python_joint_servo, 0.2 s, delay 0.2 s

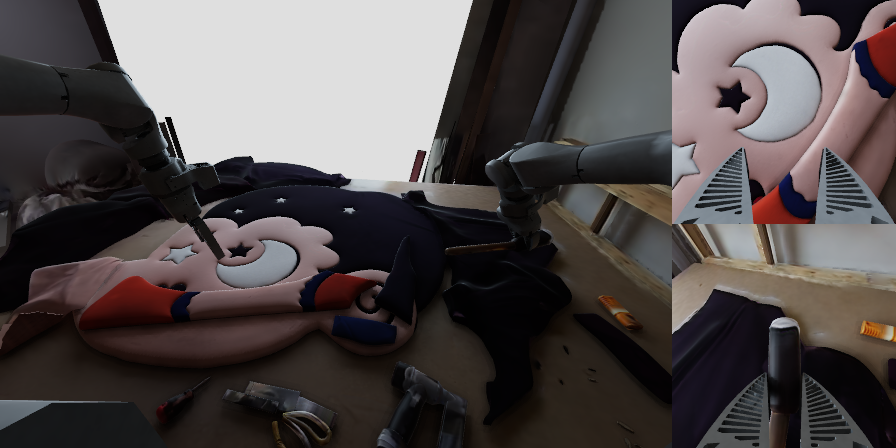R joints 14 -48 -122 -71 162 19 -63, 440 -535 126, 31 -53 -79, -94 -31 -16, 41. L joints -30 54 123 -77 -55 53 -52, 357 350 162, 16 -17 -97, -73 -69 0, 97. Base. Camera -230 23 570, 86 0 -50, 0 -100 0
right.servo_j([0.239, -0.840, -2.135, -1.241, 2.830, 0.331, -1.107])
right.gripper.move(0.041)
left.servo_j([-0.515, 0.940, 2.152, -1.346, -0.968, 0.926, -0.910])
left.gripper.move(0.097)
base.move(0.000, 0.000, 0.000)

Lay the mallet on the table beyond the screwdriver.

right.gripper.move(0.000)
left.gripper.move(0.098)
base.move(0.002, 0.020, 0.038)
